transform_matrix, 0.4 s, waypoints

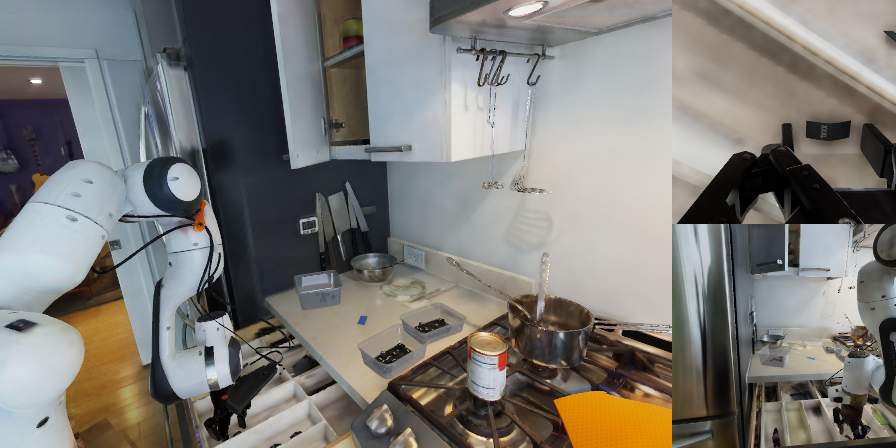R 350 116 -142, 0 0 -100, -98 -18 0, 54. Camera 6 -579 580, 75 62 -25, 62 -78 -9
matrix: 0.184 -0.983 -0.003 0.350 -0.983 -0.184 0.000 0.116 -0.001 0.003 -1.000 -0.142; gripper: 0.054

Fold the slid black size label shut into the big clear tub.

matrix: 0.187 -0.982 -0.001 0.350 -0.982 -0.187 -0.001 0.116 0.000 0.001 -1.000 -0.140; gripper: 0.050
